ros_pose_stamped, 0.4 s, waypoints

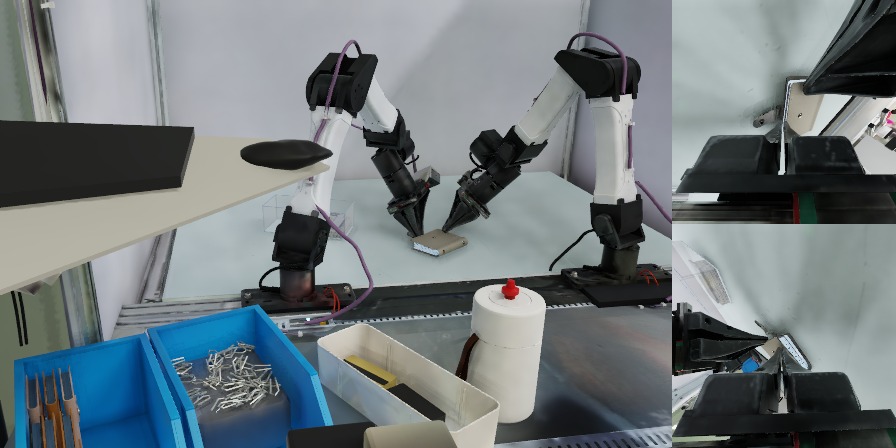R 268 -54 32, 17 68 -71, -19 -69 -70, 0. L 252 14 25, -19 -50 -84, -61 -61 50, 0. Camera -1033 393 534, 93 -14 -35, -15 -99 0
right_pose: {position: {x: 0.2678, y: -0.0540, z: 0.0318}, orientation: {x: -0.917, y: 0.118, z: -0.041, w: 0.379}}
right_gripper: {position: 0.0000}
left_pose: {position: {x: 0.2517, y: 0.0135, z: 0.0254}, orientation: {x: 0.897, y: -0.341, z: -0.001, w: 0.280}}
left_gripper: {position: 0.0000}

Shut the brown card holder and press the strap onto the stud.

right_pose: {position: {x: 0.2615, y: -0.0620, z: 0.0203}, orientation: {x: -0.926, y: 0.131, z: -0.033, w: 0.351}}
left_pose: {position: {x: 0.2420, y: -0.0097, z: 0.0427}, orientation: {x: 0.887, y: -0.343, z: 0.018, w: 0.307}}
